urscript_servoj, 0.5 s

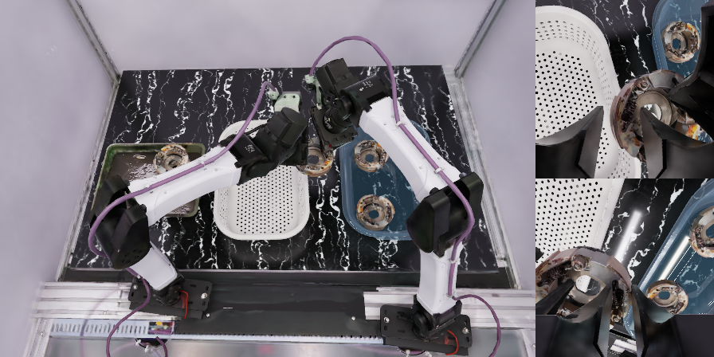R joints 35 115 116 -68 -2 6, 353 -43 200, 31 25 -92, 50 -86 -7, 21. L joints -45 90 72 -24 -20 -35, 335 28 201, 74 -26 -62, -13 -96 25, 40. Camera -161 -2 973, 47 10 -88, 13 -99 -4
servoj([0.6114, 2.0050, 2.0246, -1.1799, -0.0346, 0.1056]) # right
rq_move(193) # right
servoj([-0.7851, 1.5740, 1.2652, -0.4140, -0.3420, -0.6084]) # left
rq_move(136) # left

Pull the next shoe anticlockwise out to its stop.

servoj([0.6131, 2.0195, 2.0153, -1.1851, -0.0231, 0.1057]) # right
rq_move(255) # right
servoj([-0.7860, 1.5549, 1.2742, -0.3944, -0.3436, -0.6279]) # left
rq_move(255) # left
